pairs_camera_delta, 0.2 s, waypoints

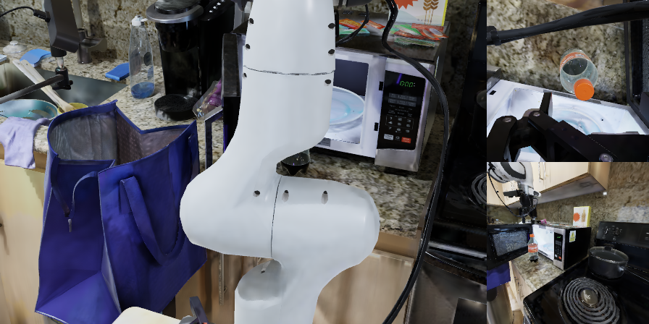R 122 -226 1392, -4 88 47, -99 -9 10, 88. Camera 764, 1 -88 -48

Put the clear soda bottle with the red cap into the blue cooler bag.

position x=+0 y=-6 z=+23 rotation rx=+0.3 ry=+1.1 rz=-1.1
